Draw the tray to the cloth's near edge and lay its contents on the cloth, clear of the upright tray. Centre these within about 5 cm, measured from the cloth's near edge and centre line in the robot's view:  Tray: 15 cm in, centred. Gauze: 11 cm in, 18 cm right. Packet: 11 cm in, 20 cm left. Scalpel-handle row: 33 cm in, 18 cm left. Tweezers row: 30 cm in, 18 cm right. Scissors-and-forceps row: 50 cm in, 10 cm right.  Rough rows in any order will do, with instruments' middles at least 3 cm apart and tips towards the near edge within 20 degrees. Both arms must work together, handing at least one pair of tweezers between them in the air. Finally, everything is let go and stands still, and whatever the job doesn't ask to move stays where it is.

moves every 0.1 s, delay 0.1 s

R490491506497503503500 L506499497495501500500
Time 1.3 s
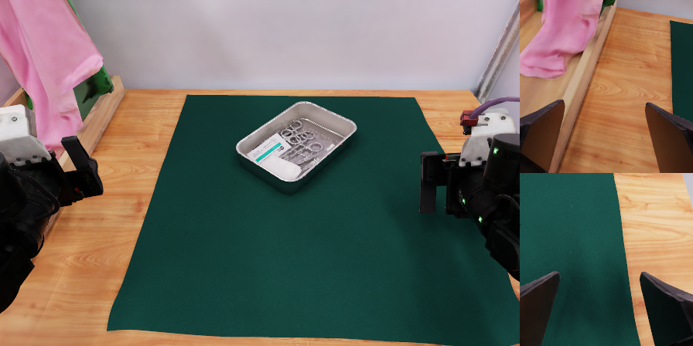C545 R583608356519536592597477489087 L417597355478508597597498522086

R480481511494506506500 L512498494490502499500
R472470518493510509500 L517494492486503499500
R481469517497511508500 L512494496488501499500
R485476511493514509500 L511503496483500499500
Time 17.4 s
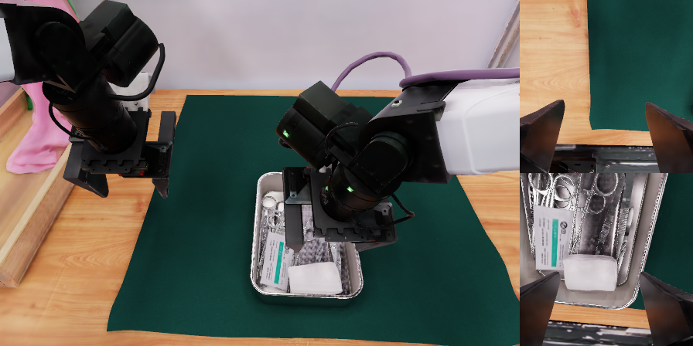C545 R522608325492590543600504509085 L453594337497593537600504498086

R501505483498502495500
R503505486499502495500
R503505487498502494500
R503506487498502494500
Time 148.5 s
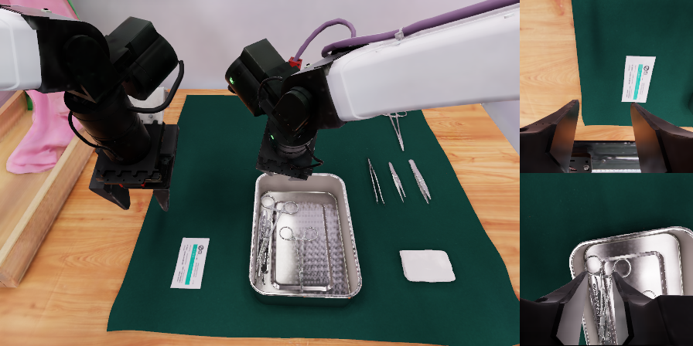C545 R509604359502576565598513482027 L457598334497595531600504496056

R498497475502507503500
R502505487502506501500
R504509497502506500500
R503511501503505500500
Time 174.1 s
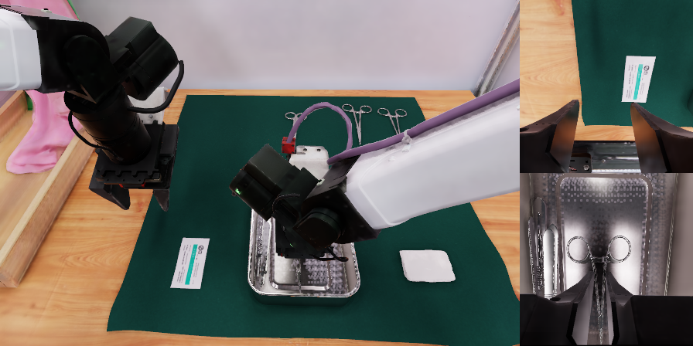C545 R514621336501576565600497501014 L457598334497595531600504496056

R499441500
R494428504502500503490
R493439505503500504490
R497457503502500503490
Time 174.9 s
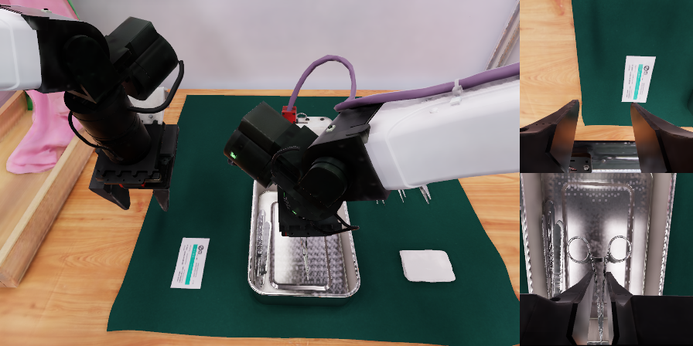C545 R515608335504578562600494502014 L457598334497595531600504496056

R494478505504501504490
R494481505504501504490
R497489503503501503490
R500498501
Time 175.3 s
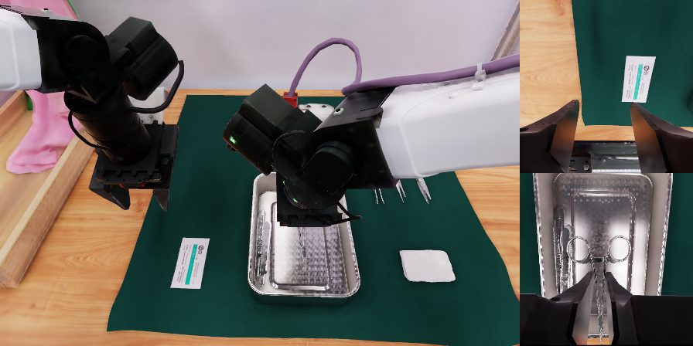C545 R514603336501577564600497502014 L457598334497595531600504496056

R501502500
R501503500
R501503500
R501503500
R501503500
R502502500
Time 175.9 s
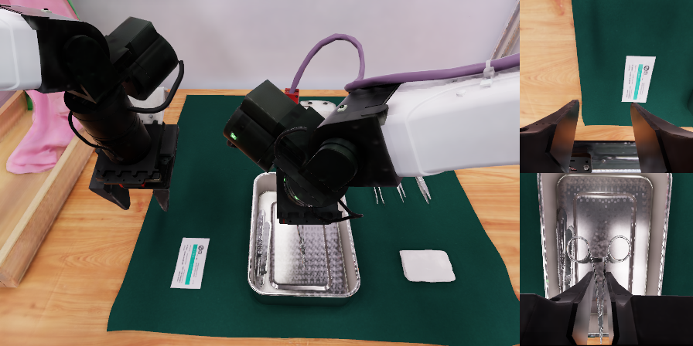C545 R514602336501576565600498501014 L457598334497595531600504496056

R502503500
R502503500
R501503500
R505503514
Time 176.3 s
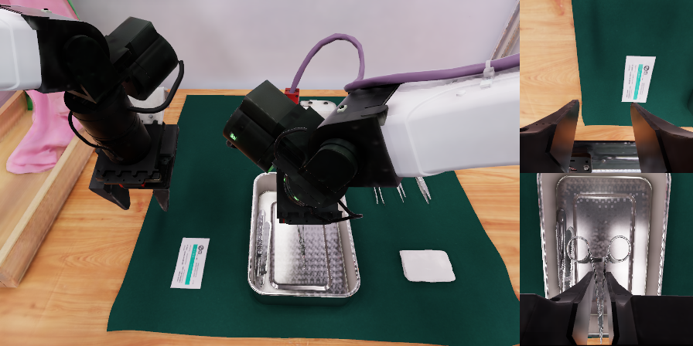C545 R514602336501576565600498501014 L457598334497595531600504496056

R509502528
R512502541500501499490
R508502538
R501498539 L513501500
R496494542500496504490 L527502501501500499500
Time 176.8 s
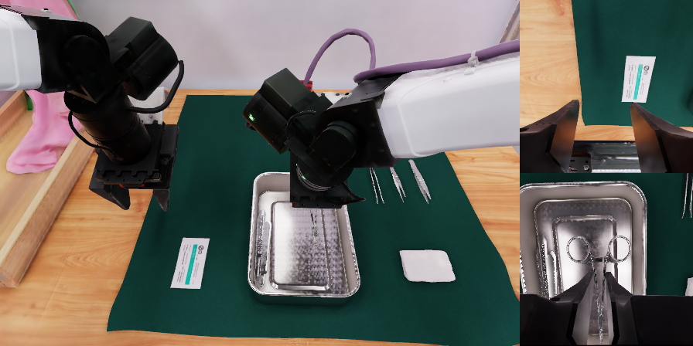C545 R520604345508576565600494495014 L457598334497595531600504496056

R498493549501497504490 L540503502502500498500
R498494542501497504490 L537501504503499498500
R499495541501496503490 L538498508505498497468
R498495541500495503490 L539497511506496496468
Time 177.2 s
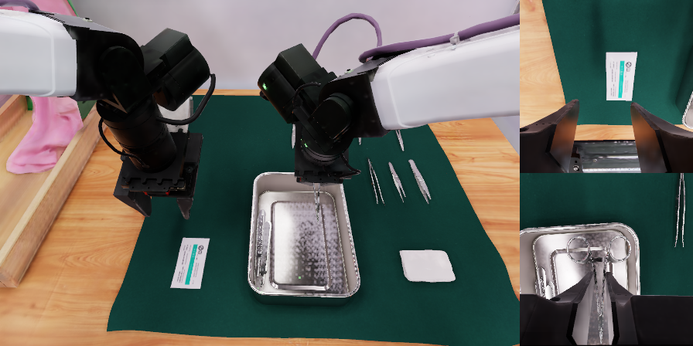C545 R523603355509576565600494493014 L464600332498596529600504493056

R499494550501496504490 L545498512506497496477
R500494543501497504490 L539498510505497497500
R500495542501496504490 L538498509505497497500
R499495542501496504490 L539498509505496497500
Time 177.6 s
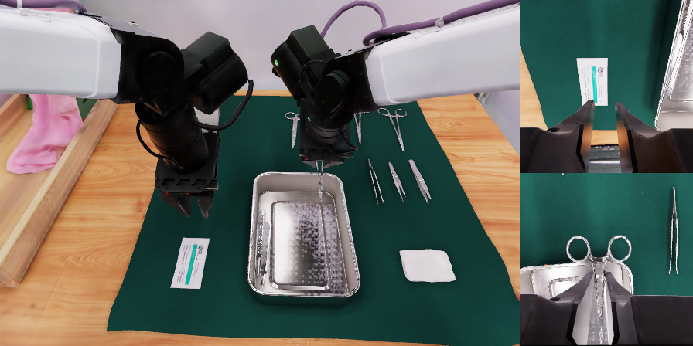C545 R526604367510576565599494492014 L475601333500595531600502493024

R500494550501496504490 L545498510506497496500
R501495542501497503490 L538499508505498496500
R503495542501496503490 L531501508505497497500
R503495541501496503490 L526501508505497497500
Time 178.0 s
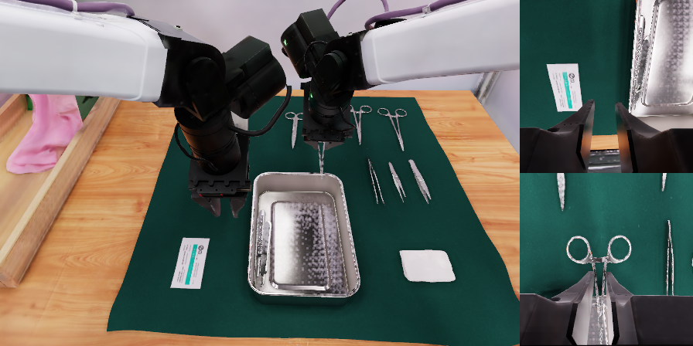C545 R528603378510576565599495490014 L486602334502594533600500493024

R504495548501496503490 L529502509505497497500
R505497539500497502490 L526502507505498497500
R507500538499497502490 L519506507504498498500
R506501537498496501490 L512510507504498498500
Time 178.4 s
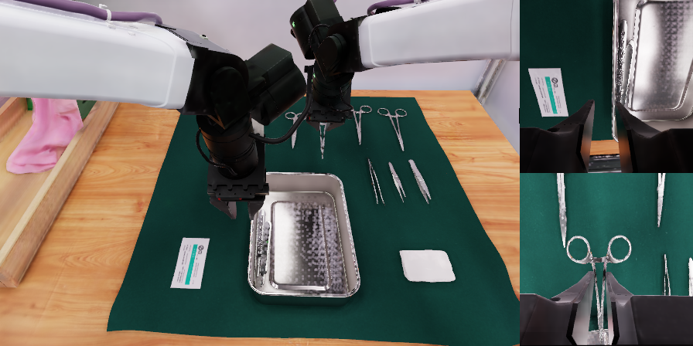C545 R531603392510574566599496489014 L492604334503594534600499494024

R506500544499496502490 L510514507504498498500
R507500535499496502490 L508513506503498499500
R508508532498496501490 L504512503
R508513532498496501490 L502510501
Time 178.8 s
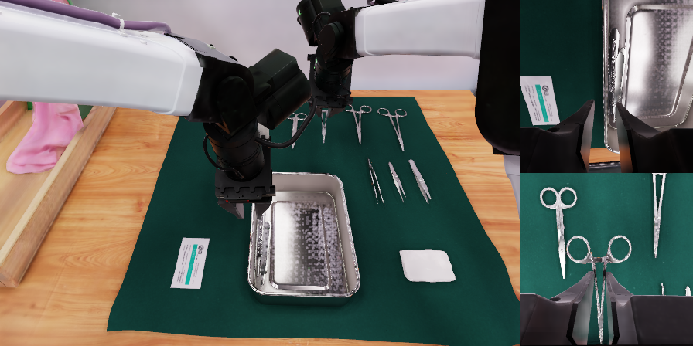C545 R533603403511574567599497488014 L495606336505593536600497495024

R505514537499496502490 L501507500
R507523537499496502490 L501506500
R508525532499496502490 L500507499
R507524529500495502490 L500507499
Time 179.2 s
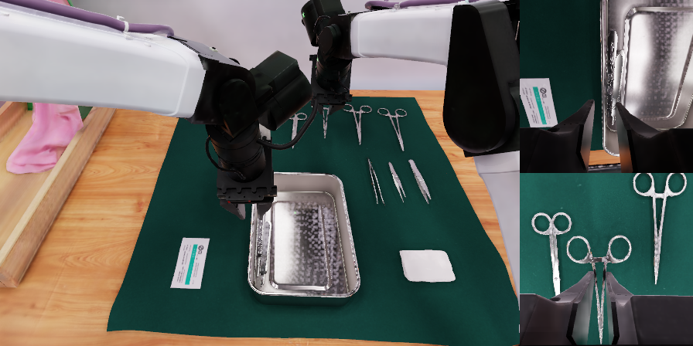C545 R536609413512574566599496487014 L495607336505593536600497495024

R504520525500495502490 L500506499
R501514523501495503490 L500504499
R499508522503495503490
R499505519503496503490
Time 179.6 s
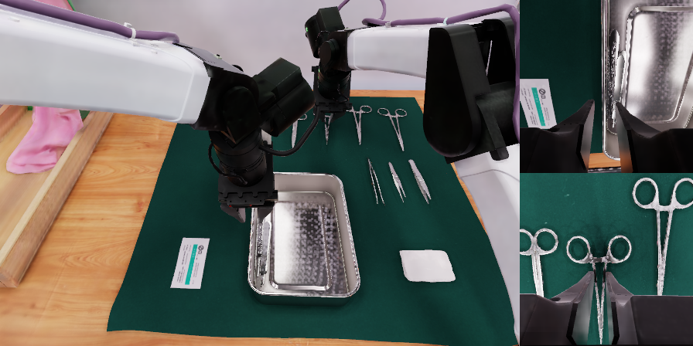C545 R539618418512576564599495488014 L495609336503593537600498496024

R499504517503496503490
R499503519503496503490
R499500517503496503490
R499501515503496504490
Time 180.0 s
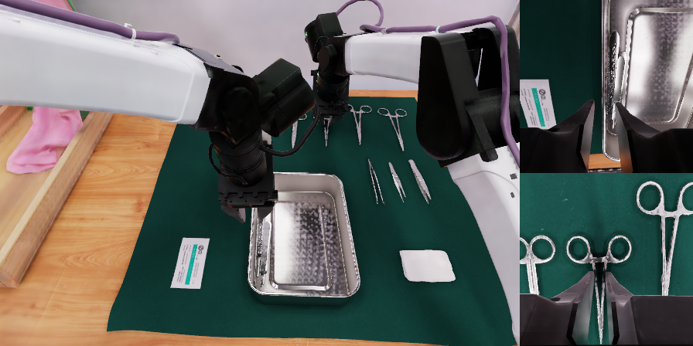C545 R539620420512576564599495488014 L495609336503593537600498496024

R499502511502496503490
R499505510502496503490
R499504510502496503490
R498503510502496503490
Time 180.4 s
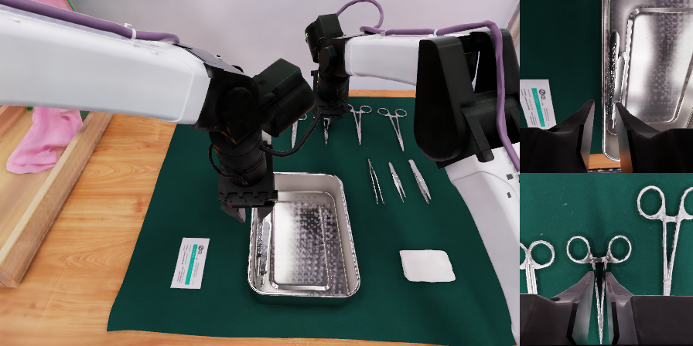C545 R539621421512576564599495488014 L495609336503593537600498496024

R498503509502496503490
R499502509502496503490
R499502509502496503490
R499502509502496503490
R500502508501497503490
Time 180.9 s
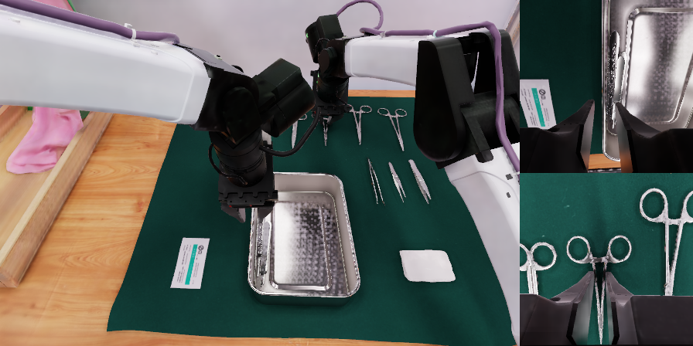C545 R539622422510575565599496489014 L495609336503593537600498496024

R499502505
R499502503
R498502501
R499502500
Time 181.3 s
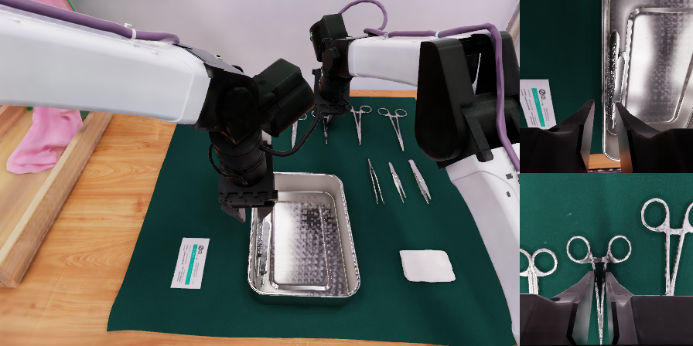C545 R539622424507575566600498491014 L495609336503593537600498496024

R499502499
R500502498
R500502498
R500502498
R500502498
R500501498
R500501498
R500501498
R500501498499500499516 L500507500
R500501498499500499516 L501513500
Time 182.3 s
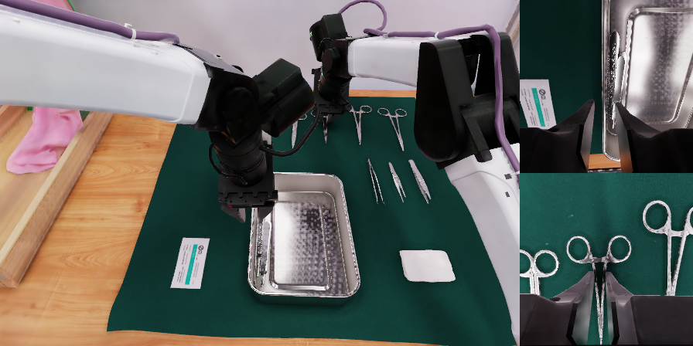C545 R538622424507575566600498492014 L495609336503593537600498496024

R500501498499500499515 L502518500
R501501498 L504519502
R501497498 L506518503
R501494498 L506518503
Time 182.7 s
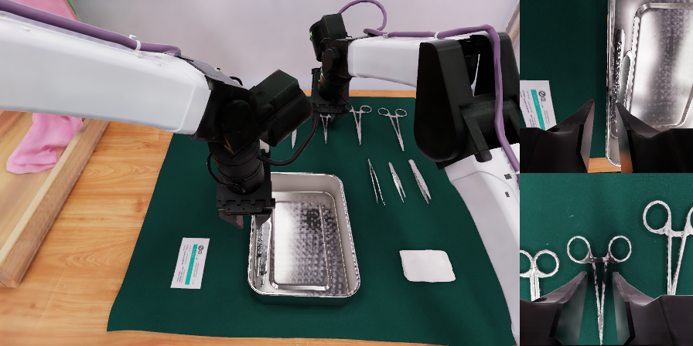C545 R538622424507575566600499492028 L494612335502593537600499496024

R502479496501501500500 L506513503
R504464495504501501500 L505509503
R504463495504500501500 L505506503
R509455485502500500500 L504505503
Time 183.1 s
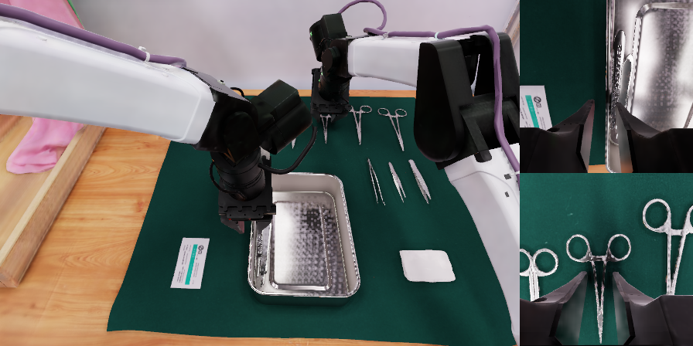C545 R539622423507576565600498492028 L494615335503593537600499496024

R512445479502499501500 L503505502
R516438473501499501500 L503505502
R520435470501499502500 L502505501
R522439469501499502500 L502504501
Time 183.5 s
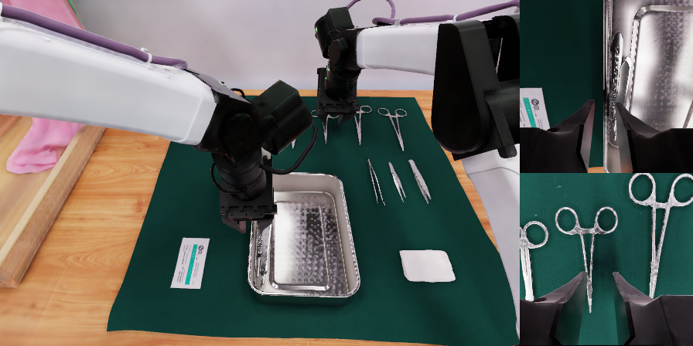C545 R541618417508579561600496492028 L495615335503593537600498496024

R524449464499498501500
R517463472
R517471469499497501500
R518475466499497501500
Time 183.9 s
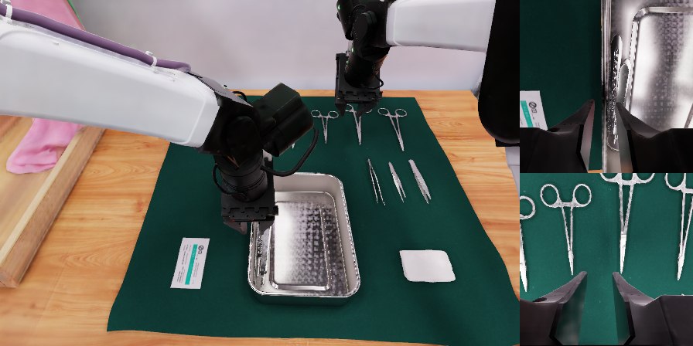C545 R548606407508580559600497492028 L495616336503593537600498496024

R522477458498497502500
R517471473502497502500
R517469475503497503500
R517473472503497502500
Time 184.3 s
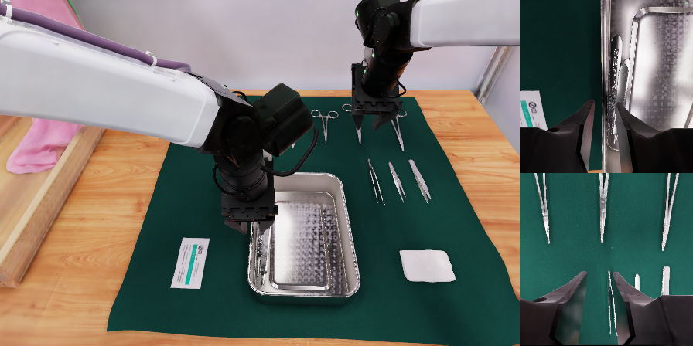C545 R553607396507584553600496493028 L495616336503593537600498496024

R520479462501496502500
R516479472502497502500
R516476475504497502500
R516477473504497502500
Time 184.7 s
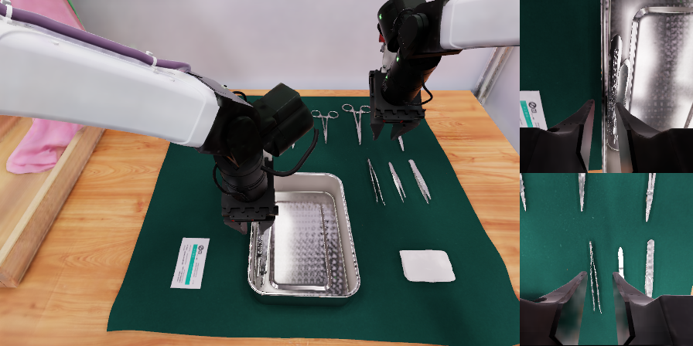C545 R559605386506587550600496494028 L495616336503593537600498496024

R520482462501496502500
R515481473503497502500
R516480474503497502500
R516484469501496502500
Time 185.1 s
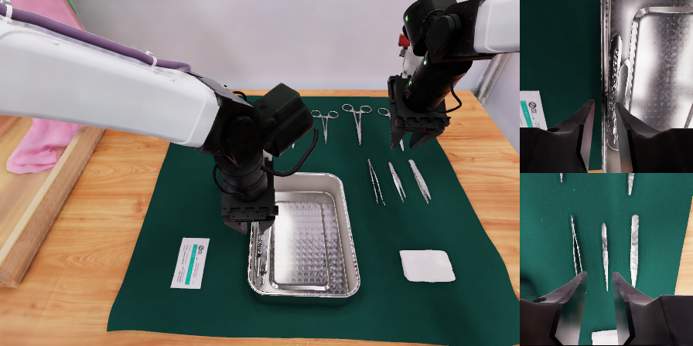C545 R565603376505587548600497495028 L495616336503593537600498496024

R519488459499496502500
R516487468500497501500
R515486468500496501500
R515488466500496501500
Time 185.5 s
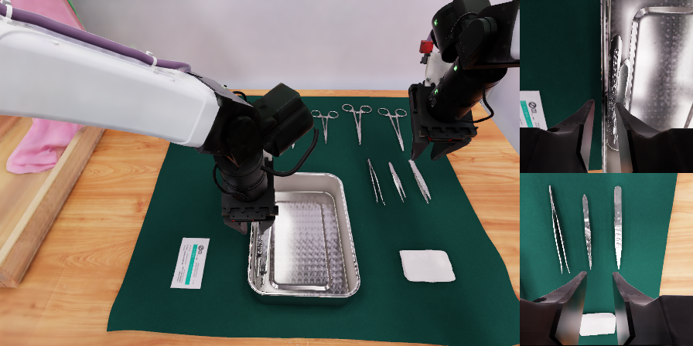C545 R571602367504589546600497496028 L495616336503593537600498496024

R519491456498496502500
R516491464499497501500
R515489465499496501500
R514492464499495501500
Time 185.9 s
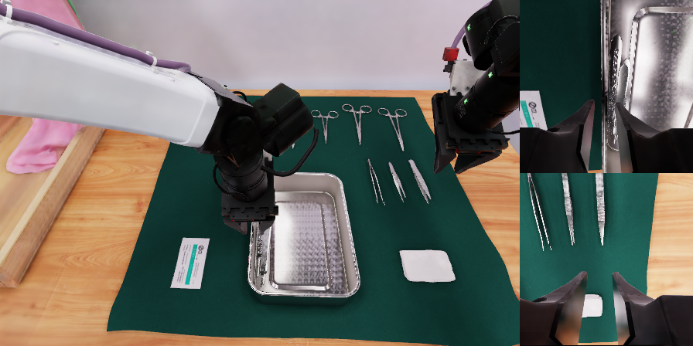C545 R576601358504590543600498496028 L495616336503593537600498496024

R517495457497495502500
R514494463498496502500
R510493469499495502500
R506495473499495502500
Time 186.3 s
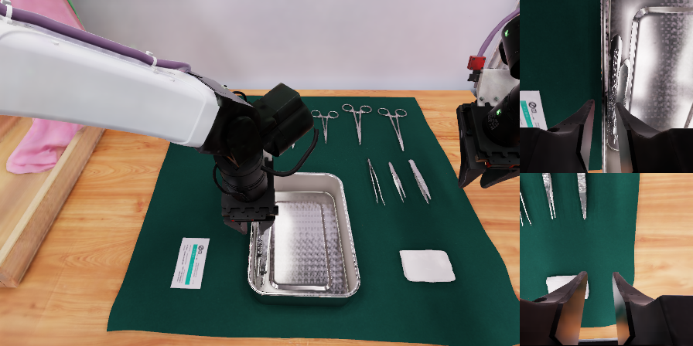C545 R582600348503591541600498498028 L495616336503593537600498496024

R506498473498495502500
R506497475499496501500
R504497478499496501500
R502497481500497501500
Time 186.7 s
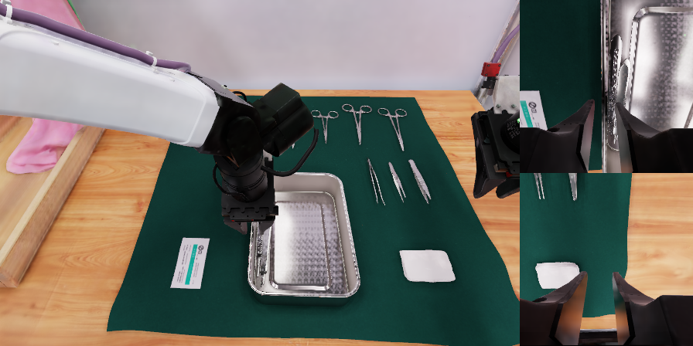C545 R585600342502592539600499499028 L495616336503593537600498496024

R501497483500497502500
R501498484500497502500
R501498484500497502500
R501498484501497501500
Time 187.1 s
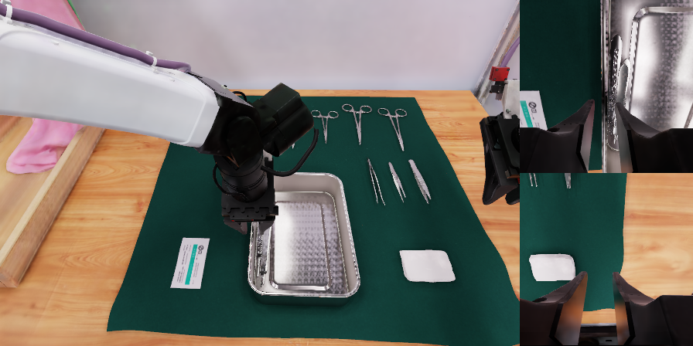C545 R587599339501593537600499500028 L495616336503593537600498496024

R499497487501498501500
R498497490
R497497493501498502500
R497498494501498502500
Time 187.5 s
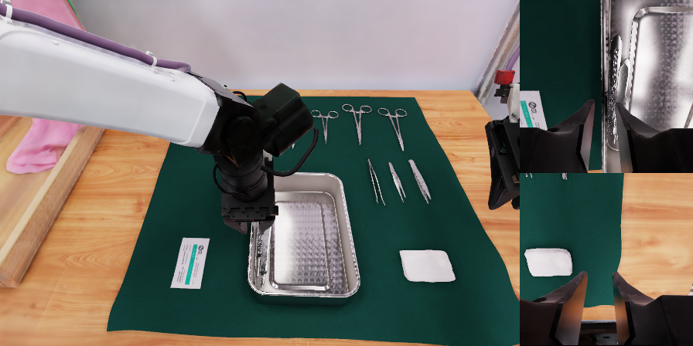C545 R587599337501593537600499501028 L495616336503593537600498496024

R497497494502498502500
R497497495
R497498495
R498499497
